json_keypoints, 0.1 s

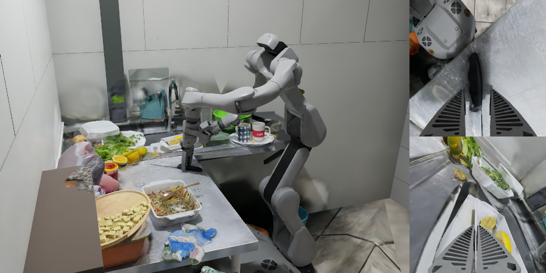R 372 -333 0, 82 -32 -48, 7 -77 64, 5. L 477 33 26, 11 -9 -99, 68 74 0, 54. Camera 986 1682 810, -33 -88 -34, -94 35 0
{"right": {"points": [274.1, -294.4, 57.1, 371.5, -323.7, -7.8, 373.1, -342.5, 7.8]}, "left": {"points": [463.7, 44.6, 144.6, 501.7, 60.4, 26.0, 451.7, 6.1, 25.7]}}

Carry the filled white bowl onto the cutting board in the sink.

{"right": {"points": [272.6, -294.1, 54.2, 369.5, -324.7, -10.3, 371.0, -340.1, 2.3]}, "left": {"points": [461.8, 44.4, 138.9, 499.7, 60.6, 20.1, 448.7, 5.4, 20.0]}}
